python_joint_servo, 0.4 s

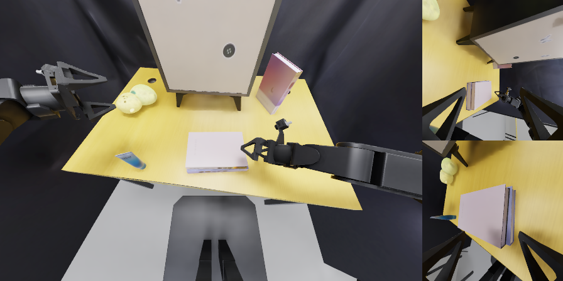R joints -38 58 73 -137 -116 -48 3, 401 -125 116, 44 57 -69, 9 -80 -60, 95. L joints -2 -66 6 109 134 16 -46, 506 326 272, 56 -75 -33, -1 -41 91, 99. Torso joints 88. Base. Camera 221 24 503, 50 0 -87, 0 -100 0
right.servo_j([-0.662, 1.005, 1.279, -2.385, -2.020, -0.834, 0.049])
right.gripper.move(0.095)
left.servo_j([-0.027, -1.154, 0.103, 1.906, 2.340, 0.285, -0.806])
left.gripper.move(0.099)
torso.move(0.088)
base.move(0.000, 0.000, 0.000)

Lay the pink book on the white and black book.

right.servo_j([-0.893, 1.089, 1.210, -2.357, -1.943, -0.850, 0.430])
right.gripper.move(0.087)
